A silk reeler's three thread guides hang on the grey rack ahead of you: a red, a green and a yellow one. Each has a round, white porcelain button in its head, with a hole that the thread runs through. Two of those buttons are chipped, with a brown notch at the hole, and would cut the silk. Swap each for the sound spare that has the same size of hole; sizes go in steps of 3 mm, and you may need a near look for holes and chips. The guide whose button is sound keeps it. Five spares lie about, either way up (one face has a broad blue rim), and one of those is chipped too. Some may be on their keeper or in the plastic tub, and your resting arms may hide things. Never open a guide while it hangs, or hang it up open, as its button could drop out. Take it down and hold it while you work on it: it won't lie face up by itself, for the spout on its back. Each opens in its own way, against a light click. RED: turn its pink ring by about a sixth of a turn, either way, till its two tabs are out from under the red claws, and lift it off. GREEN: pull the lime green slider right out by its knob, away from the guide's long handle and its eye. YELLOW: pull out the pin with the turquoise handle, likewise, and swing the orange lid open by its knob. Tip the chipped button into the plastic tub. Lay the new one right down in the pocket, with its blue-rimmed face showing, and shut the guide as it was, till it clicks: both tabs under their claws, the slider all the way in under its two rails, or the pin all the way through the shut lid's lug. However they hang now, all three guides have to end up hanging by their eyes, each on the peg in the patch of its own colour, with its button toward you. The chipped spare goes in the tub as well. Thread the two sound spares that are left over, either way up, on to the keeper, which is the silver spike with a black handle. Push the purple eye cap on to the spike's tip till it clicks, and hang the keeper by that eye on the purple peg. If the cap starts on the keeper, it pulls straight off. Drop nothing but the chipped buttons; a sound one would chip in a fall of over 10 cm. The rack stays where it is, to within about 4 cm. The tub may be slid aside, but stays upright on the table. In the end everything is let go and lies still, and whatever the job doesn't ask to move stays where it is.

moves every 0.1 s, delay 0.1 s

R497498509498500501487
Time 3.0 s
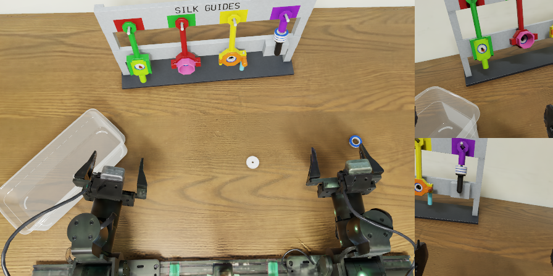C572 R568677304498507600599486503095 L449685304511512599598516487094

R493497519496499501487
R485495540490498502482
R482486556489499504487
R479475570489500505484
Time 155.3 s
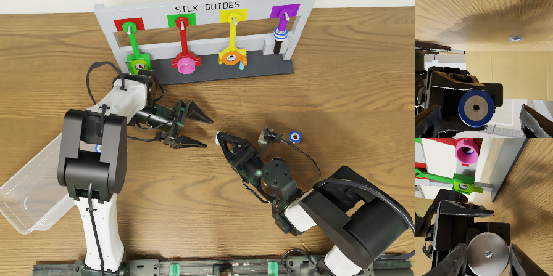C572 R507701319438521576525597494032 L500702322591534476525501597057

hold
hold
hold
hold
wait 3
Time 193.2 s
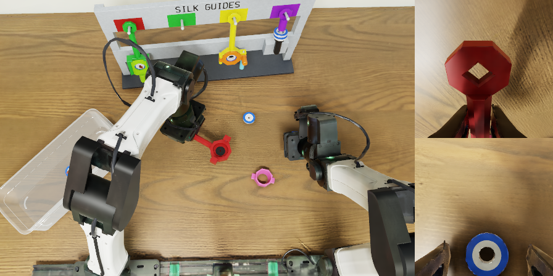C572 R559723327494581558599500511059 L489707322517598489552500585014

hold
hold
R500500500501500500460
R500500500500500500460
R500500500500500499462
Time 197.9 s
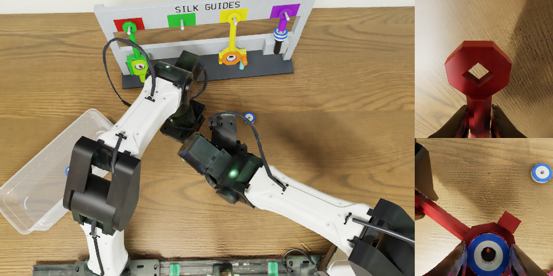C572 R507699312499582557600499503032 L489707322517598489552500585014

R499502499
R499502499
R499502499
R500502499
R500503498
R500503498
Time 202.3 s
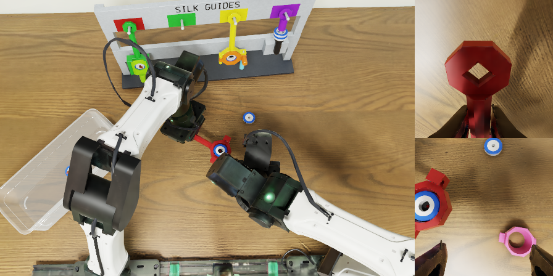C572 R527700299507584554599500488063 L489707322517598489553500585014

R527537495503511500500
R519532498503508500500
R510522501503505500500
R509517500501503498500
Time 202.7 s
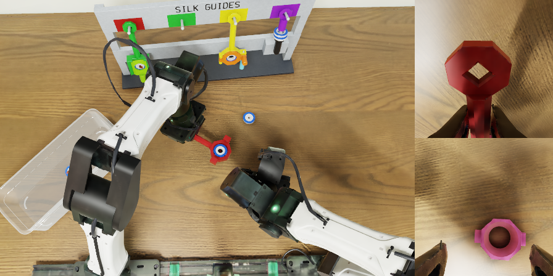C572 R532713297510583555598502480063 L489707322517598489553500585014

R506507502
R504501503
R504498503
R504498503
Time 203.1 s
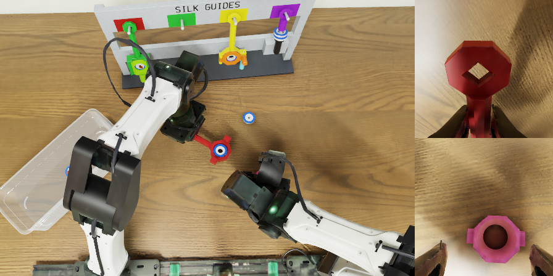C572 R533715297511583555598501479063 L489707322517598489553500585014

R504497503
R504497503
R503498503
R502498502
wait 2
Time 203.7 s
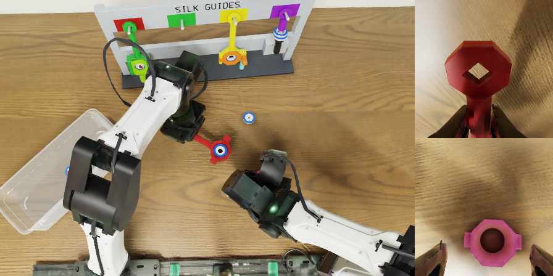C572 R534715297512582556598500478063 L489707322517598489553500585014

hold
R501503501
R502507502
R503512503500500499500
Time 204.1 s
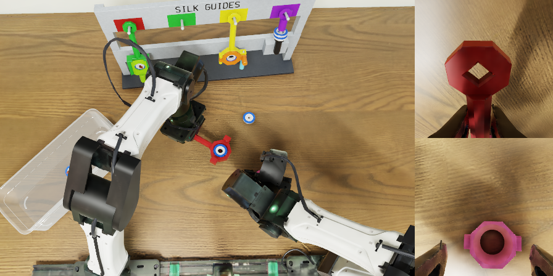C572 R534715298512581557597502477063 L489707322517598489553500585014

R504516502
R505516501499500497500
R505513500499499497500
R503508500
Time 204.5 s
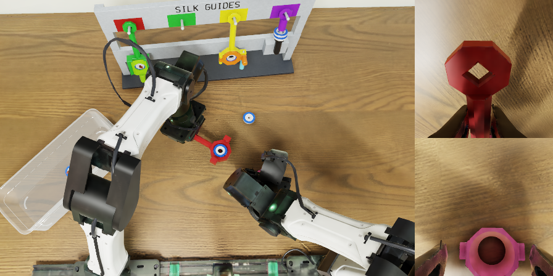C572 R535719299513581557597502475063 L489707322517598489553500585014

R502505500
R501503499
R501503499
R501503499
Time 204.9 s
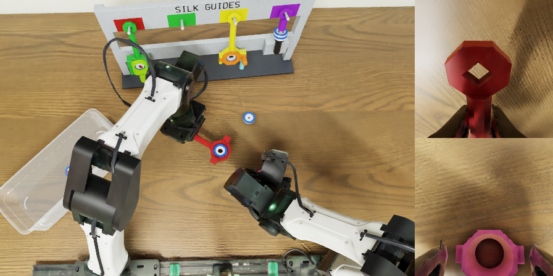C572 R535720299513581557597502475063 L489707322517598489553500585014

R501503499
R501502499
hold
hold
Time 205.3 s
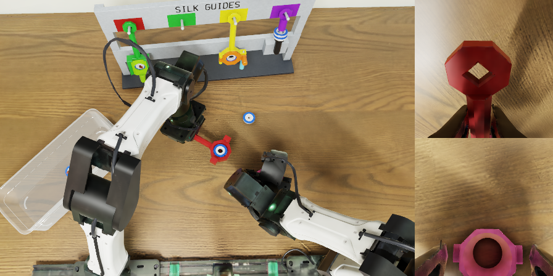C572 R535720299514581557597500476063 L489707322517598489553500585014

hold
R500501500500500500460
R500500500500501500460
R500500500500501500460
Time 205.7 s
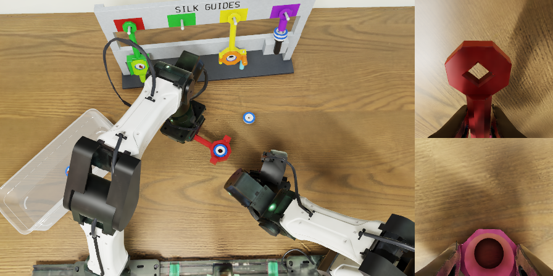C572 R535721299514581557597500477042 L489707322517598489553500585014

R500500500500501500460
R499500500500501500460
R500490500
R499481500
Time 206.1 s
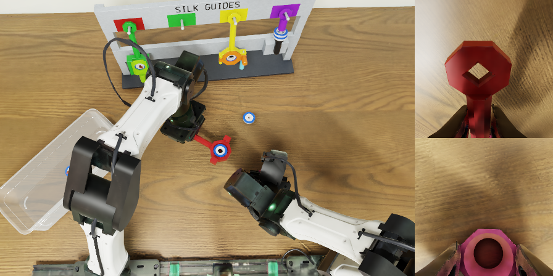C572 R536721299515581557597499476042 L489707322517598489553500585014

R485460506500496502490
R469441515502491506490
R446430527504485509490
R437431529503479508490
